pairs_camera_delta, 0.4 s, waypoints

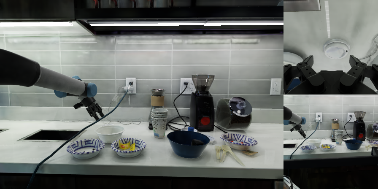R -254 149 996, 57 82 4, 7 -10 99, 85. Camera 319, 0 -99 -10

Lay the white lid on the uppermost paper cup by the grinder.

position x=+41 y=+33 z=+16 rotation rx=-0.1 ry=-0.1 rz=+0.0 grip=+1
